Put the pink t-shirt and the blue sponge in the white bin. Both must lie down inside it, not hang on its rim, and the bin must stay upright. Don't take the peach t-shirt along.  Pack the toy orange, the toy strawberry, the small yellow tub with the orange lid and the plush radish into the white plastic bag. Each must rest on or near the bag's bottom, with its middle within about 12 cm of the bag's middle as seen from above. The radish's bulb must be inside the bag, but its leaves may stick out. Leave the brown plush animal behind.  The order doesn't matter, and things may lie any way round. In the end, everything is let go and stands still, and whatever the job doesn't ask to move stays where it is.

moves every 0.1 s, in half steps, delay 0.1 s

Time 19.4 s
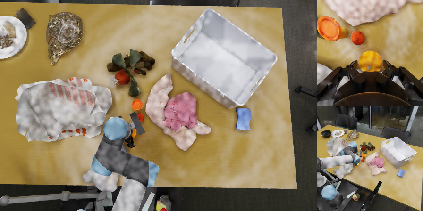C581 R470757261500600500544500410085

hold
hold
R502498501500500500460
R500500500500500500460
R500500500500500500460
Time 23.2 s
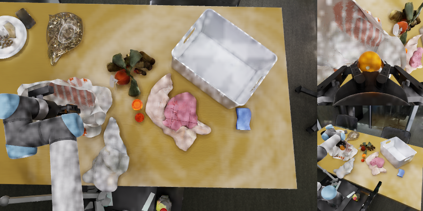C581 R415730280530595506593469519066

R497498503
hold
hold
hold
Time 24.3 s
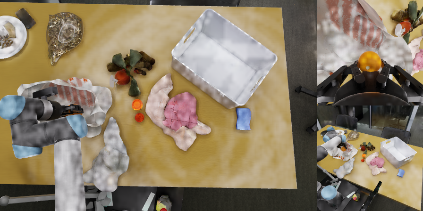C581 R416735281530595507593469520066

R526576500
R522568498
R520562500
R516556498
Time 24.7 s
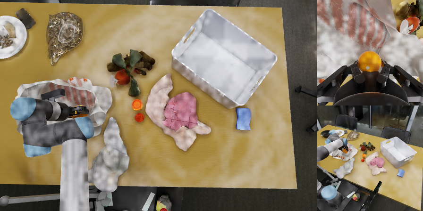C581 R419745281530595507593469520066

R513552499
R513548499
R512536498
R510526498
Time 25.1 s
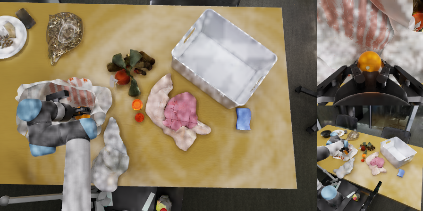C581 R420751281530595507593469520066

R507516499
R505510498
R505506498
R503502499
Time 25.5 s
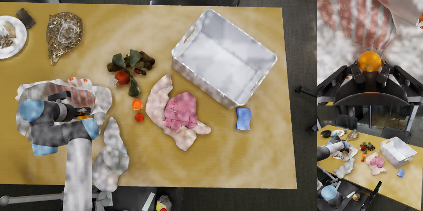C581 R421754281530595507593469520066

hold
hold
hold
hold
R498496499500502500518
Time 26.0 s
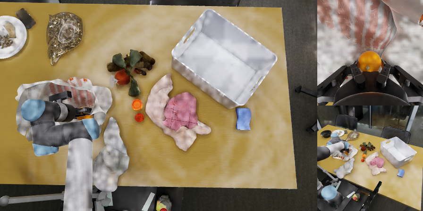C581 R422754281530595506593469520066

R498496499500502500518
R497496501500502500518
R497496501500500500518
R499498502500500500515
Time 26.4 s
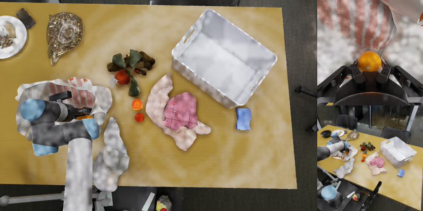C581 R422754281530595506593469519076

R498498499
hold
hold
hold
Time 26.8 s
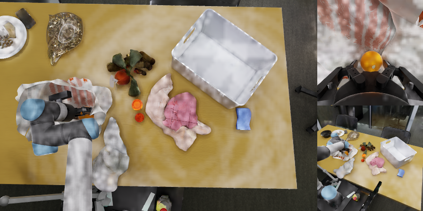C581 R421754281530595506593469519084

R492474499
R486448496
R474404496
R466368494
R461336484502508505500
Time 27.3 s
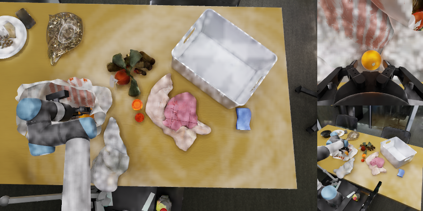C581 R420749281531595506593469519084

R461316475502516510500
R486326440503522514500
R512342410502528516500
R557386385501530518500
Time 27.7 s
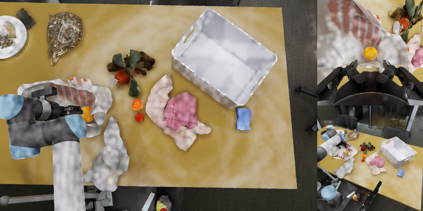C581 R416729278528596505595472514084

R594426373501532518500
R636458403500532520500
R665480437502532520500
R683498483502532520500
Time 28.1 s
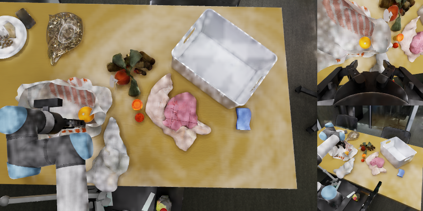C581 R425718265521598502598479502084

R691510519503532519500
R692528543503532519500
R692542559501532518500
R686560563501532518500
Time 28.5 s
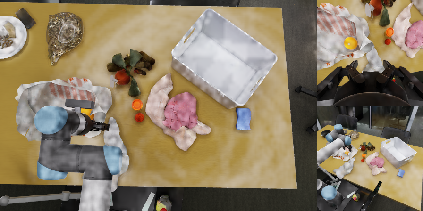C581 R447719265513599501599487489084

R679576564501532518500
R661580556501530518500
R643582551502526516500
R621572542501522513500
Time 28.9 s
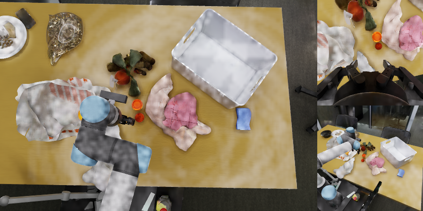C581 R468726273506600500597494476084

R602564536502518512500
R572546524501514509500
R546532515500508506500
R527520507498506504500
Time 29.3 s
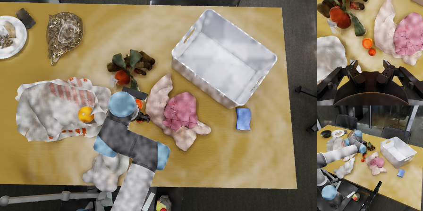C581 R479733277501600500595499469084

R516512504
R510506502
R506504502
R504502502
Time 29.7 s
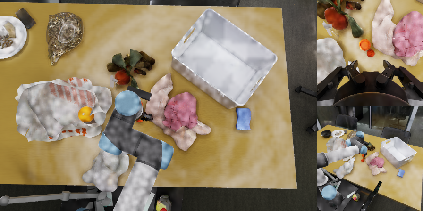C581 R482735278500600500595500467084

hold
hold
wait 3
R500526500501498498478
R501552503501498498478
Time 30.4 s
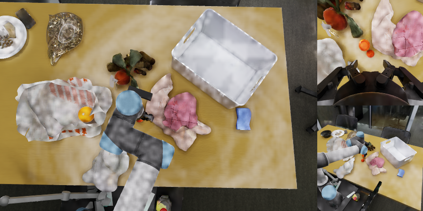C581 R483735278500600499594500467084

R501572503500498500478
R501584503
R500582500500500500491
R500578500
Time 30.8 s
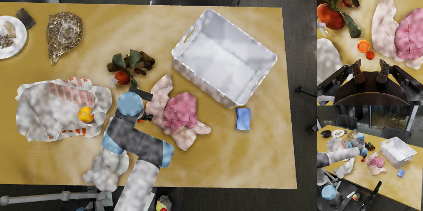C581 R483742279500600500594500467062

R499570497
R499564497
R499558497
R499554497
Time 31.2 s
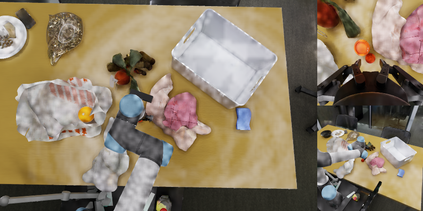C581 R483751279500600500594500467062

R499548497
R499546497
R497534497
R497524497
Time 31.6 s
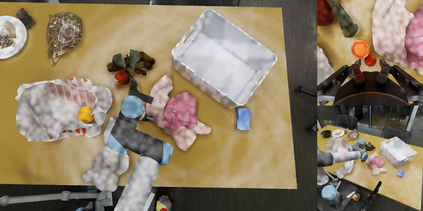C581 R483756279500600500594500467062

R497516497
R497510497
R499506497
R499504497
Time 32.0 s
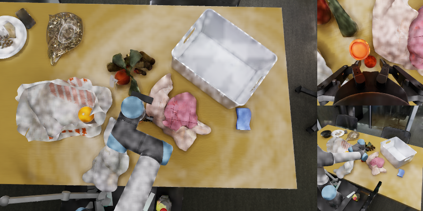C581 R483758279500600500594500467062

R499502497
hold
hold
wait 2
R500498500500500500460
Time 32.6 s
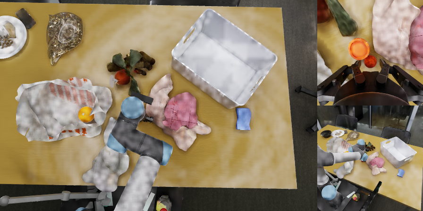C581 R483759279500600500594500467062

R500498500500500500460
R500498500500500500460
hold
R500498500500500500460
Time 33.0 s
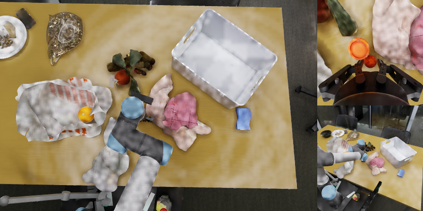C581 R483759279500600500594500467042

R500498500500500500465
R500498500500500500465
R499498502500500500465
hold
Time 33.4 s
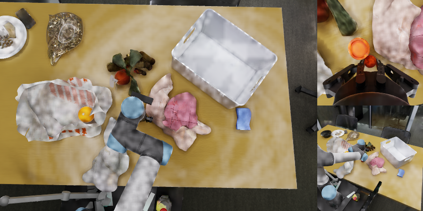C581 R483759279500600500594500467035

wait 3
R500472500
R500446500
R500400500503496499490
R500364500504492500490
R494332498508484497490
R489312495510476496490
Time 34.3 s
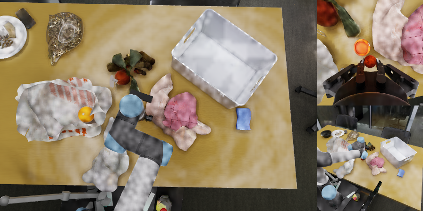C581 R483751279500600500595500468035

R446336478513470495490
R404366460515466495490
R363412445516464494490
R333448433516464494490
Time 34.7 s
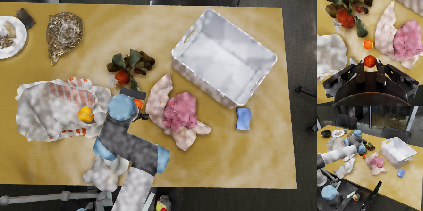C581 R478729277502600505598499479035

R316474426516464494490
R309490423516462494490
R305498421516462494490
R304502420516462494490
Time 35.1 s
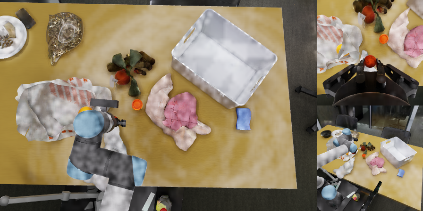C581 R457724269503599512600497494035

R305506449516462494490
R306508476516464494490
R333514537516464494490
R359518589516464494490
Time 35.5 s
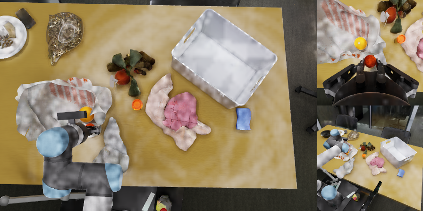C581 R436724263504598519600495508035

R391522617513468495490
R413522631513470495490
R434522622510474496490
R448520608510478498490
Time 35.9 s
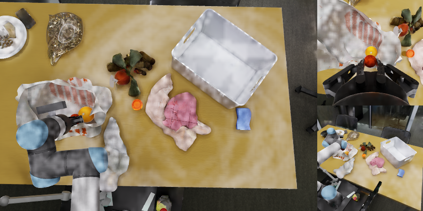C581 R419725275503597526597491523035

R466516577505484498490
R479512550503490499490
R488508528
R494506515
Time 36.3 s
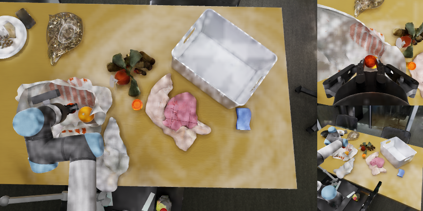C581 R414727285502596529595489529035

R496504509
R498504506
R498504504
hold
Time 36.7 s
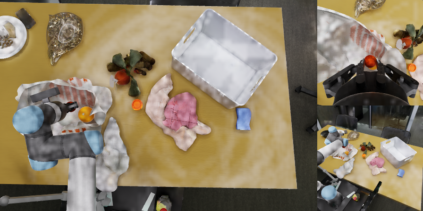C581 R414727286502596529595489530035

hold
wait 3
R501526509
R501554518
R502580527
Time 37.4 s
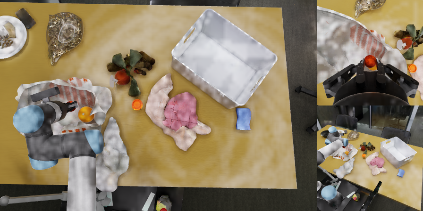C581 R413728287502596529595489530035

R503598529
R504598528
R505594524
R505582519
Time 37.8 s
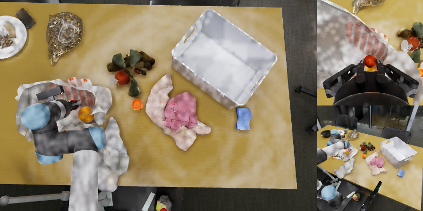C581 R413738290501596529595489531035

R505574515
R504566512
R504560510
R503554508
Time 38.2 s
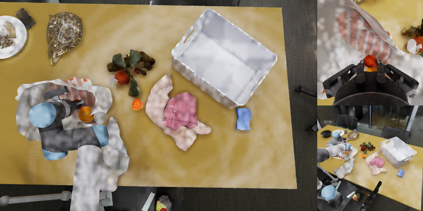C581 R413747292501596529595489531035

R504550506
R505538504
R504526502
R504516500
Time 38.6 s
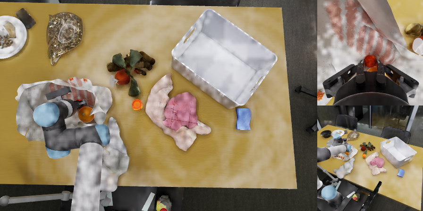C581 R413752293501596529595489531035

R504510500
R504506500
R504504500
R503504499
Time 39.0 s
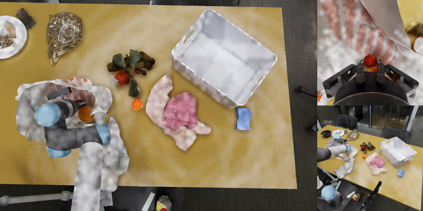C581 R413754293502596529595489531035

hold
hold
hold
hold
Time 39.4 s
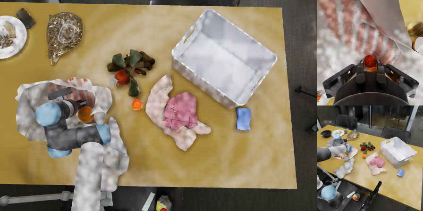C581 R414754293502596529595489530035

hold
R500498500502500501521
R500496500502500501521
R500496500502500501521
R500496500500500500521
